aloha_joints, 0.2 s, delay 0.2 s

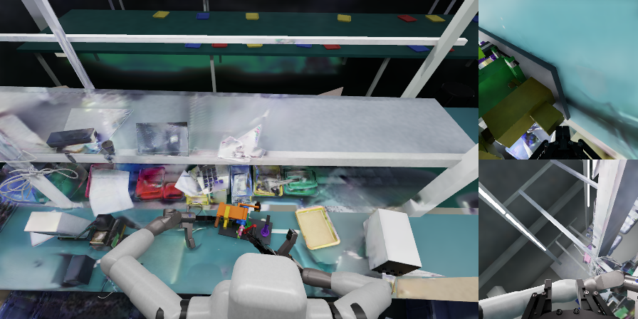R joints 29 50 -89 -106 108 -37 57, 283 9 272, 32 74 60, 71 23 -66, 31. L joints -67 55 102 -71 75 -28 34, 473 185 41, 27 -77 -58, 31 64 -70, 0. Camera -52 57 1192, 63 0 -77, 2 -100 1
[-1.162, 0.961, 1.786, -1.231, 1.305, -0.492, 0.593, 0.00, 0.515, 0.865, -1.546, -1.857, 1.894, -0.650, 0.987, 0.45]

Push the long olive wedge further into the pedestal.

[-1.162, 0.961, 1.786, -1.231, 1.305, -0.492, 0.593, 0.00, 0.310, 0.928, -1.564, -2.054, 2.129, -0.779, 0.843, 0.45]
